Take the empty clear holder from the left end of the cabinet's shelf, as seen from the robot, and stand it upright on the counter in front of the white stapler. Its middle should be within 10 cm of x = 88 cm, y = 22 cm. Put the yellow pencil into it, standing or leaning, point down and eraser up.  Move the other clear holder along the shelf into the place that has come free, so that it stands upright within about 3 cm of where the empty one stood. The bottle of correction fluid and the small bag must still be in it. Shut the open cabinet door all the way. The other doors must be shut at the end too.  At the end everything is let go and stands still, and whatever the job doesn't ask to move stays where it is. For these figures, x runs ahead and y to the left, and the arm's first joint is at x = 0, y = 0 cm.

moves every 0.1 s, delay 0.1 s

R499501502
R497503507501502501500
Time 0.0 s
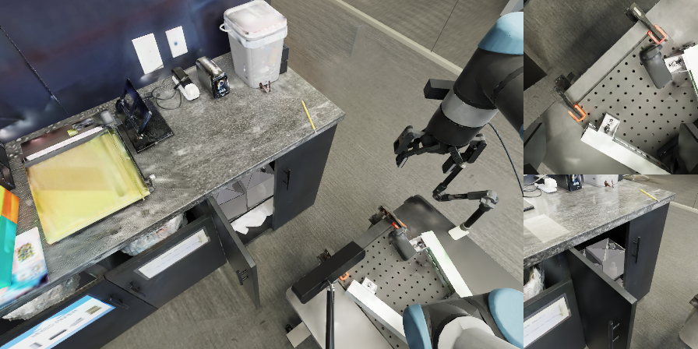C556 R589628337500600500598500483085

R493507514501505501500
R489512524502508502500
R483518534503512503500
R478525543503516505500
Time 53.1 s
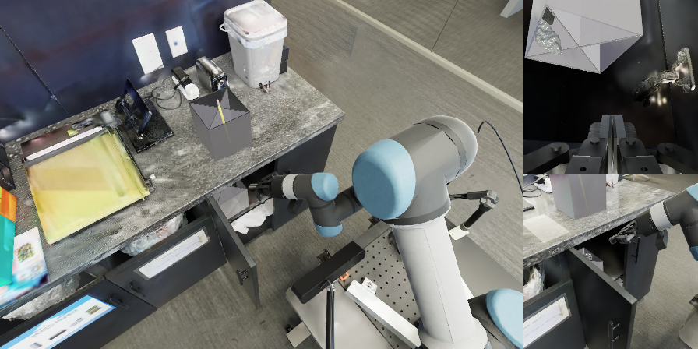C556 R495714378430561536453497412002

R488462470487525481499
R485462471487526482499
R483460471488527484499
R481459472489529486499
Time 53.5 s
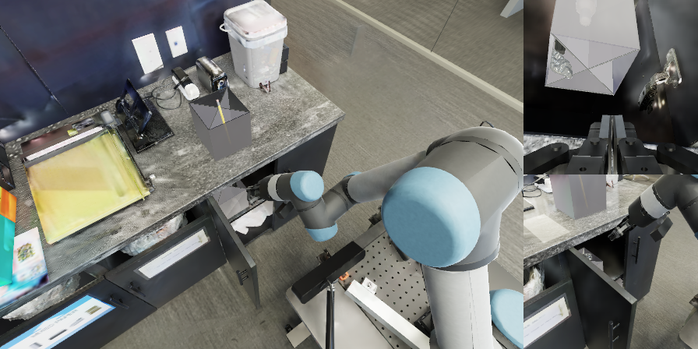C556 R493706371449576541435497424002

R479457472491530489499
R478457472493532492499
R477456472495533495499
R477456473496533497499
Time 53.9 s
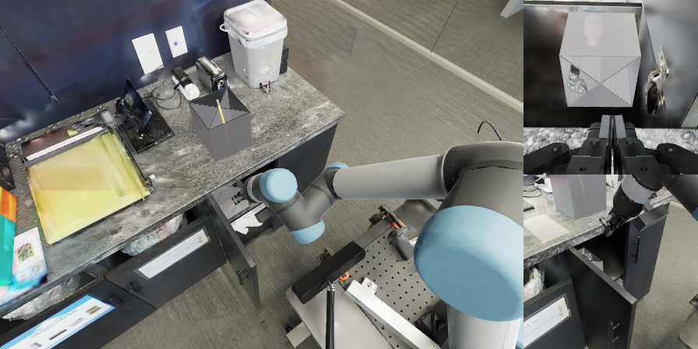C556 R488697364468584544418498443002

R477456473497534498499
R477456473497534499499
R476456473497534499499
R476456473498534499499
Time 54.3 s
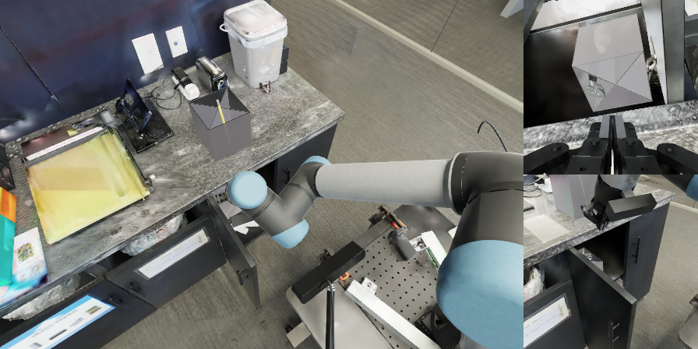C556 R483688358484587547405499469002

R476456473498534499499
R477456472498534499499
R482467479498526499499
R488477485499517499499
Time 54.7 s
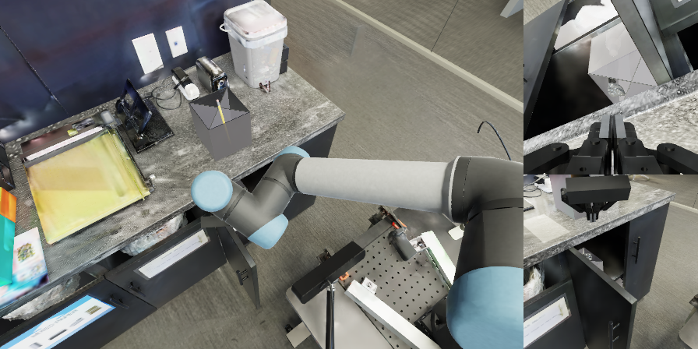C556 R478679352498588547400500497002

R493486491500510500499
R496492495500504500499
R498495497
R498497498
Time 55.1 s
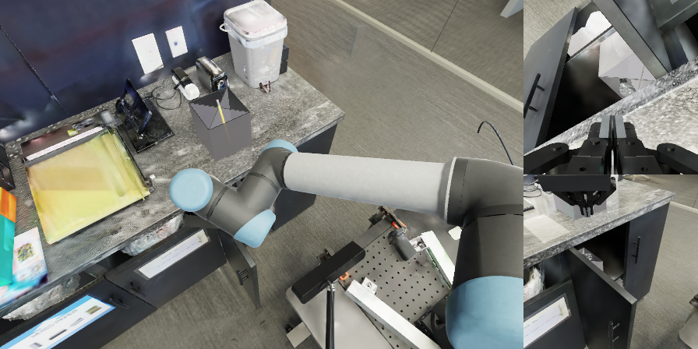C556 R475675349504588547400500508002

R499498499
R499498499
hold
hold
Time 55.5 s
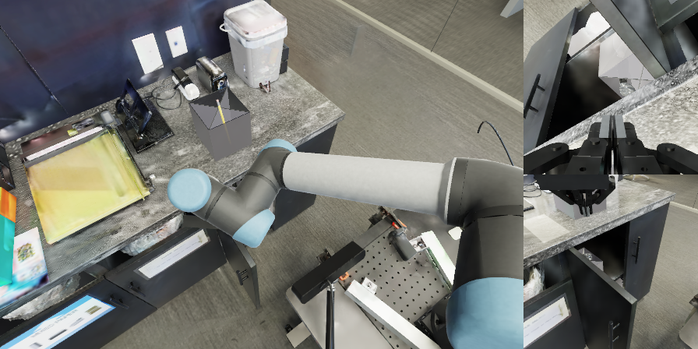C556 R475674349504588547400500509002

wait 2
R496512499500502500499
R485545495501505500499
R473587488502509500499
R466625479503513499499
R471609481502511499499
R475616477503512499499
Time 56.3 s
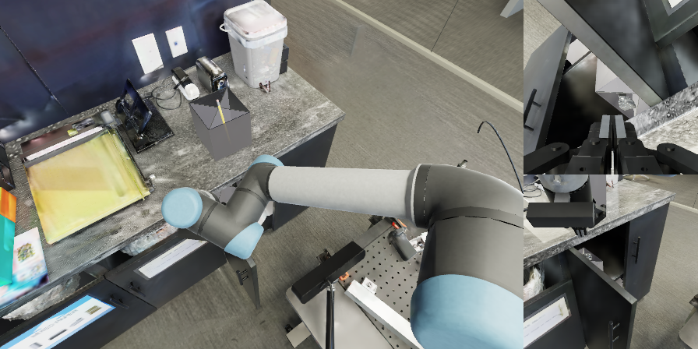C556 R470691346507588547401500514002

R483597479502510500499
R489571484502507500499
R494547489501505500499
R497526494
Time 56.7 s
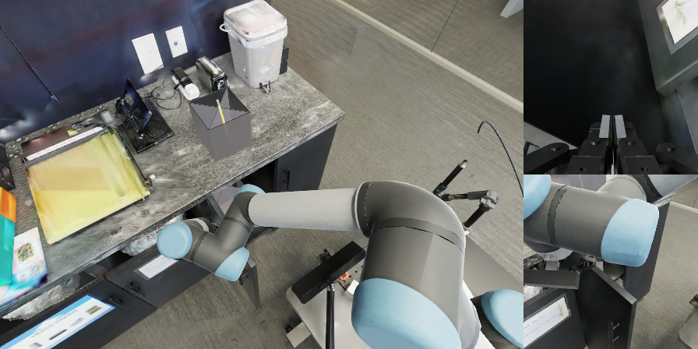C556 R465714341511587548403500523002

R499514497
R499507499
R500504500
R500503500
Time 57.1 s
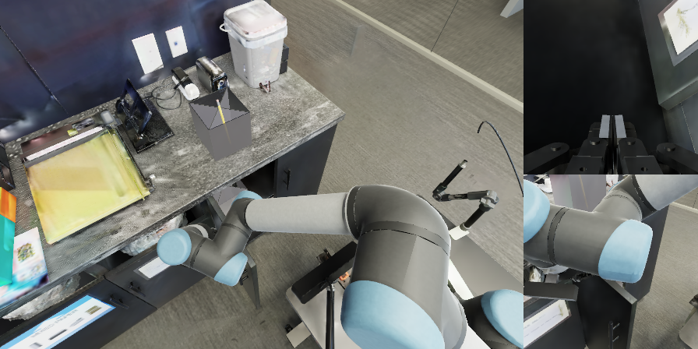C556 R464718340512587548403500524002

hold
hold
hold
R503499502
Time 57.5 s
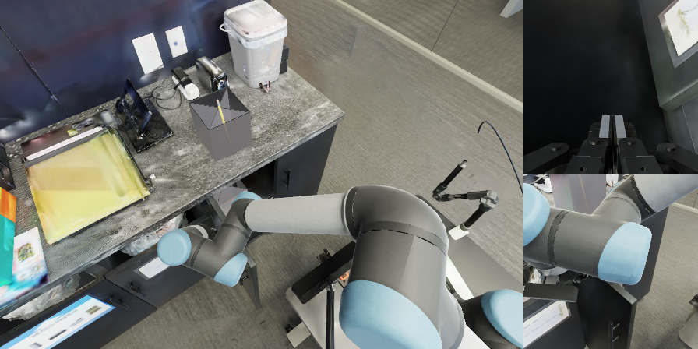C556 R464719340512587548403500525002

R507499504501499500499
R510499506
R513499507501498500499
R515498508
R516498509
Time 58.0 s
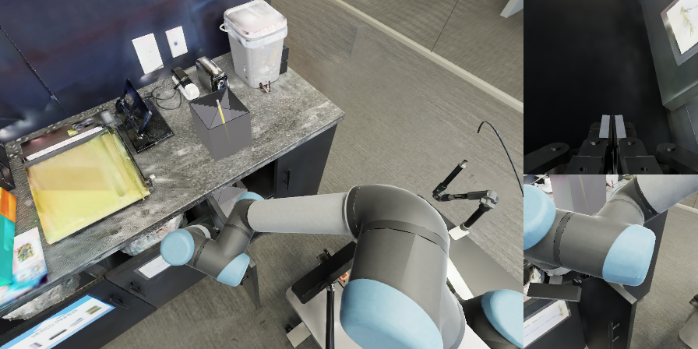C556 R466720341512586549403500524002

R516498509501498500499
R515497509
R515498509501497500499
R515498509501497500499
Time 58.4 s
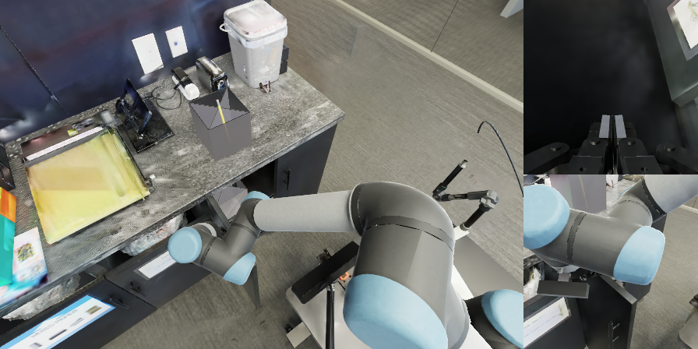C556 R469720343511586550403500522002

R515498510502496499499
R516498510502496499499
R516498511502495499499
R516498511503495499499
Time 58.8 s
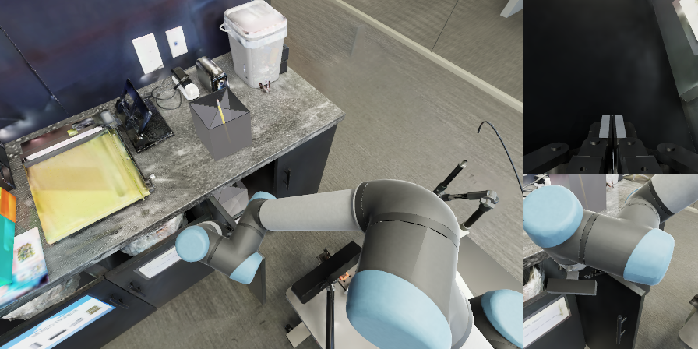C556 R473720345510585551402500519002

R516499511503495499499
R515499510502495500499
R514499510502495500499
R514499511502495500499
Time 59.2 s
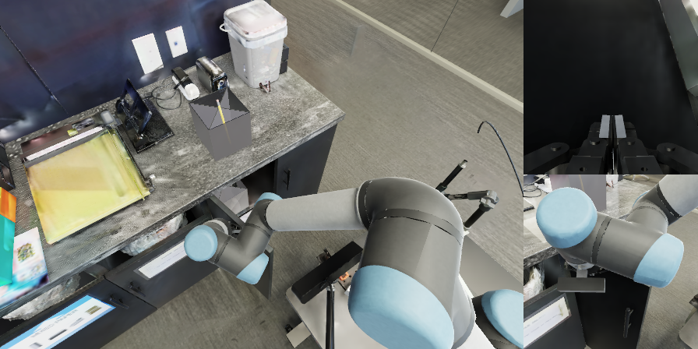C556 R476720348508584553401500515002

R513499512502495500499
R513499513503495499499
R513499513503495499499
R514499513503495499499
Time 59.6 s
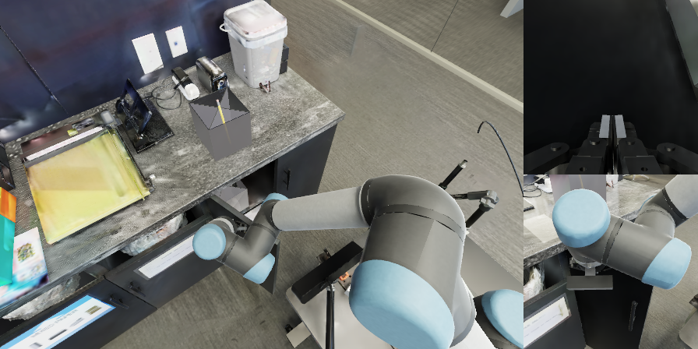C556 R478721350506583555401500511002

R514499514503495499499
R513499513502496500499
R512499513502496500499
R511499514502496500499
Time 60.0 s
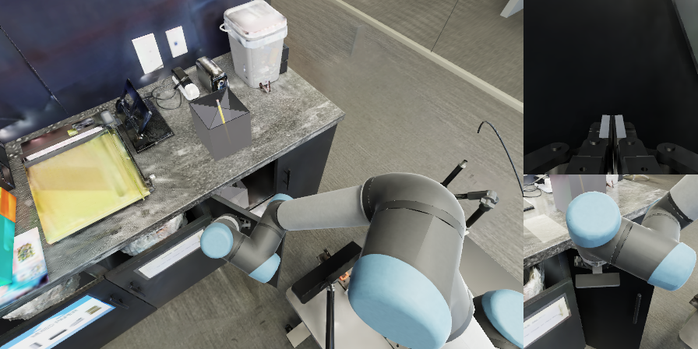C556 R481721353504582557400500507002

R510499514502495500499
R510499515502495500499
R510500515502495500499
R510500515503495500499
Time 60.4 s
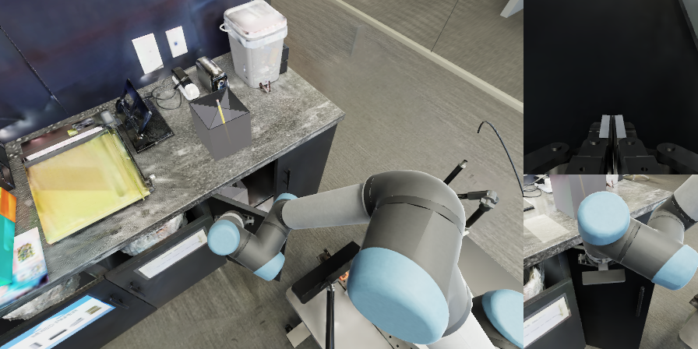C556 R483721357501581559400499503002

R510501515503495499499
R510502514502496499499
R509502514502495499499
R508503515502495499499
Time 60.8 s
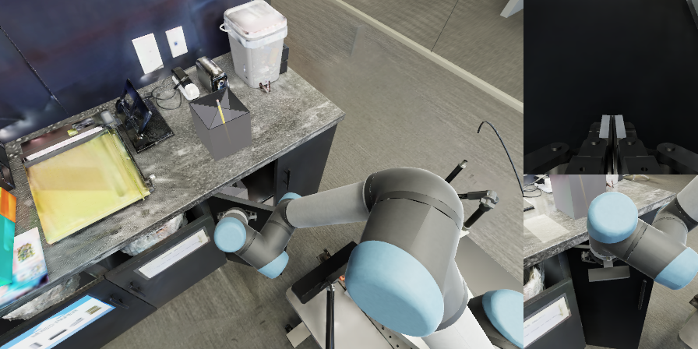C556 R484721360499579561400499499002

R508503516503495500499
R507504516503495500499
R507504516503494500499
R507504516503494500499
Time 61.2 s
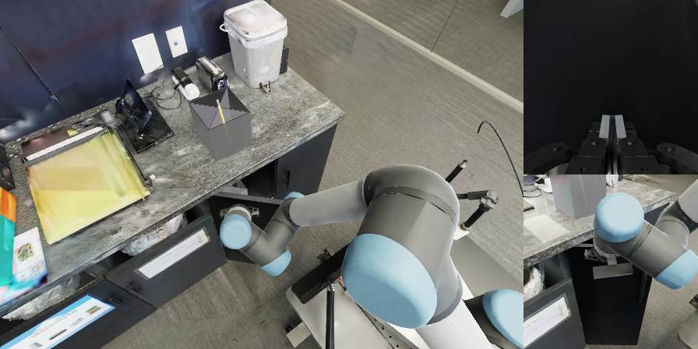C556 R485721364496578563400499495002

R507504516503494499499
R507504515503495499499
R506504515503495499499
R505504515503495500499
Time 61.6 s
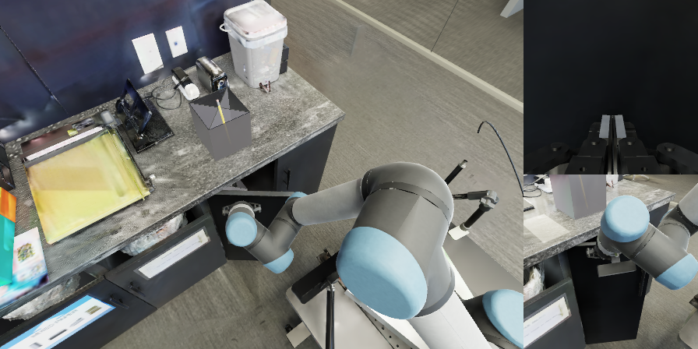C556 R486722367493576565401500490002

R504504515503494500499
R503504516503494500499
R503504516504494500499
R503504516504494500499
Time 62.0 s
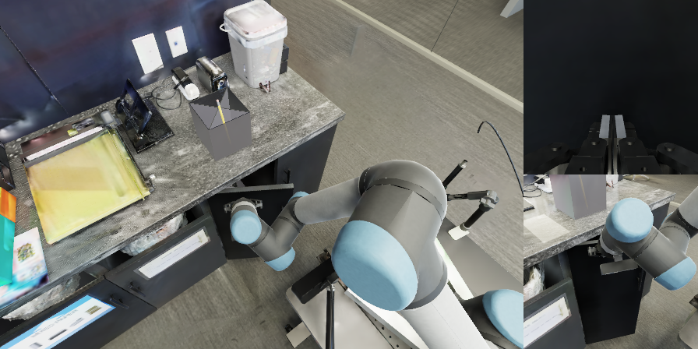C556 R487722371490574566401499486002

R503504517504494500499
R503504515503495500499
R501504515503494500499
R500504516503494500499
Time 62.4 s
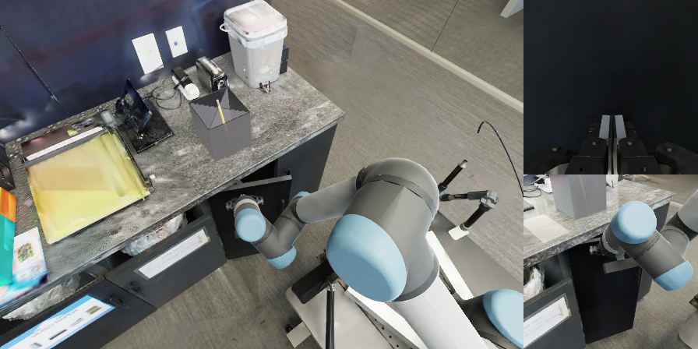C556 R487723374487572568402500481002

R499503516503494500499
R498503517504494501499
R498503517504494501499
R497503517504494501499
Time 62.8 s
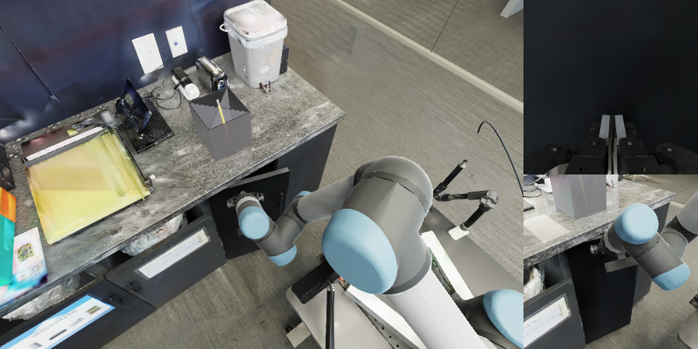C556 R486724378483570570403500476002

R497503517504494501499
R497503516504494501499
R499503514504493501499
R500503511505492501499
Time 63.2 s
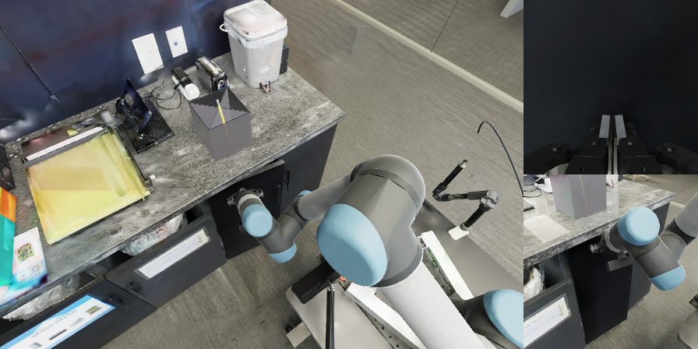C556 R486725382479567571404500472002

R500502509504494501499
R500502507503495500499
R500502505501497500499
R500501504
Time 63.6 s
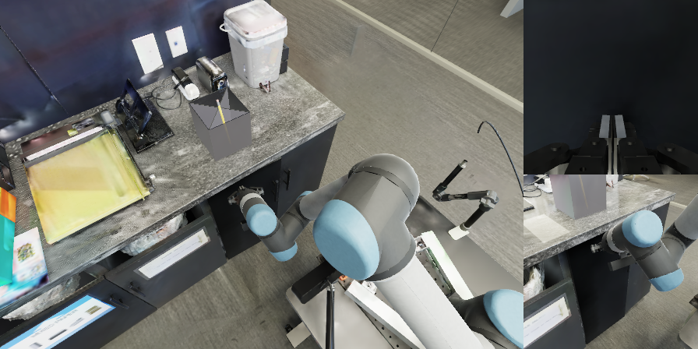C556 R485725384474564572406500467002

R500501504
R499500504
R499500504
R499500505
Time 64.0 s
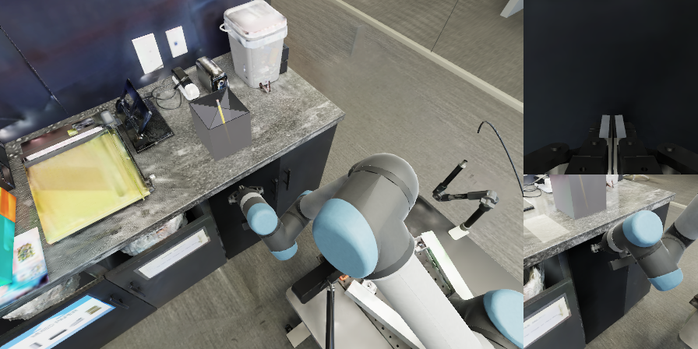C556 R485725385474564572406500466002

R499500505
R499500505
R498500505
R498500504
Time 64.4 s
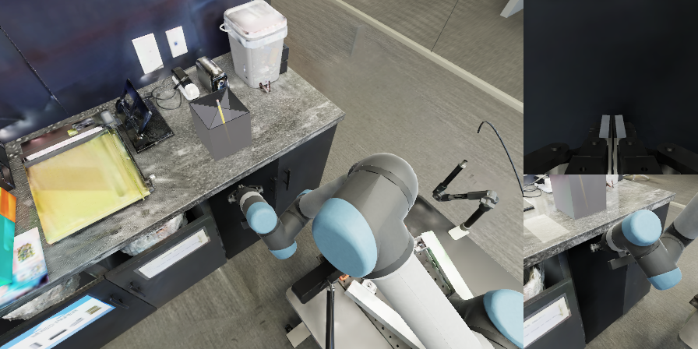C556 R484725385473564572406500466002

R498500504
R499500504
R500500500
hold
R501500499
R501499499
R502499498
R502499498
R509486480500500500519
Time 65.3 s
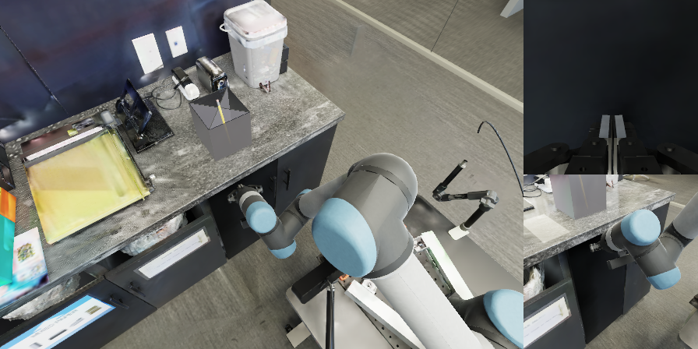C556 R484725386474564572406500466002

R516473463500500500519
R522458447500500500540
R526448436500500500540
R521457448500500500540
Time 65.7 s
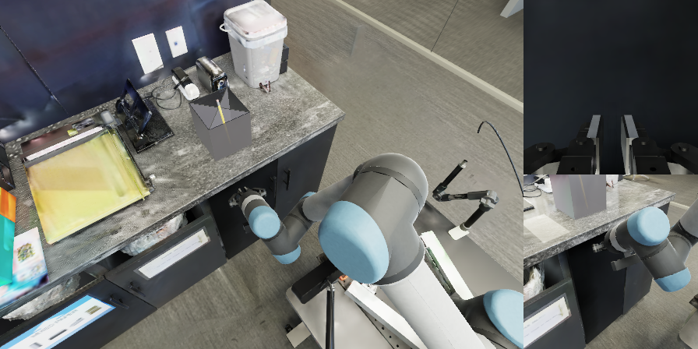C556 R487721379474565572406500466017

R515469463500500500540
R509481478500500500527
R505490488500500500519
R503495495500500500508
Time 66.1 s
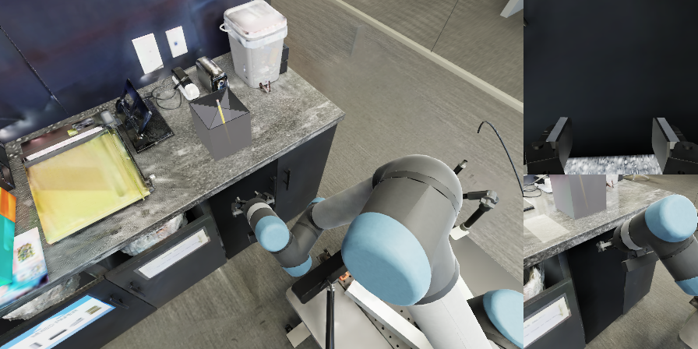C556 R491712368474565572406500466056

hold
R499501503
R498502504
R498503504
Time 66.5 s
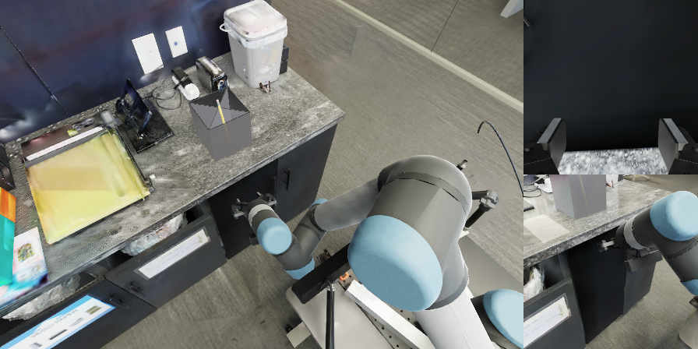C556 R492711366474565572406500466060

R498503504
R499503503
R499503502
R500502501
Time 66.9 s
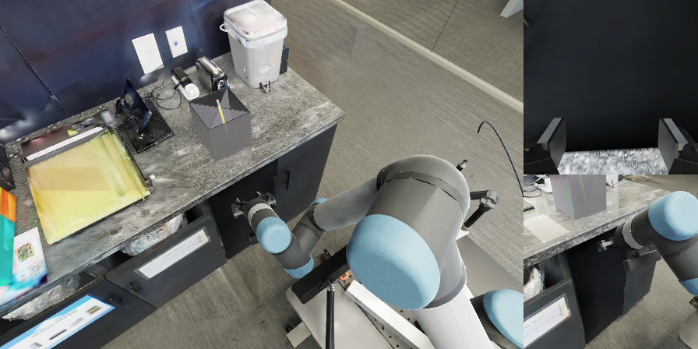C556 R492711367474565572406500466060

hold
hold
hold
hold
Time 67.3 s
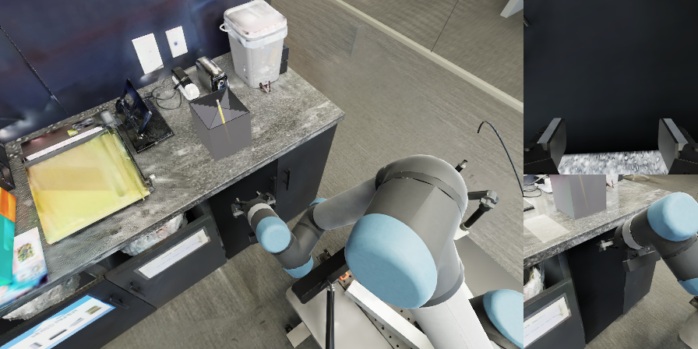C556 R492712368474565572406500466060

hold
hold
hold
hold
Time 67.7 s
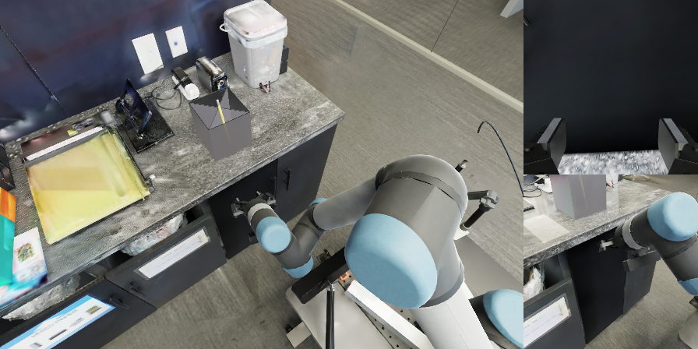C556 R492711368474565572406500466060

hold
hold
hold
hold
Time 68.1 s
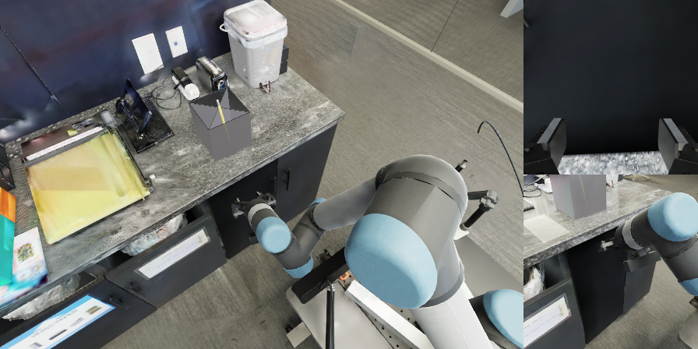C556 R492712367474565572406500466060

hold
hold
hold
hold
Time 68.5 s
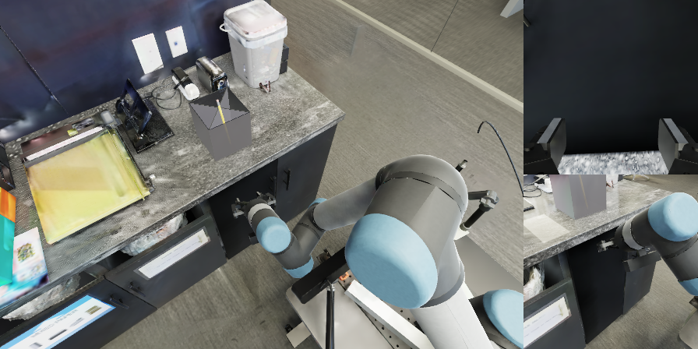C556 R492712367474565572406500466060

done
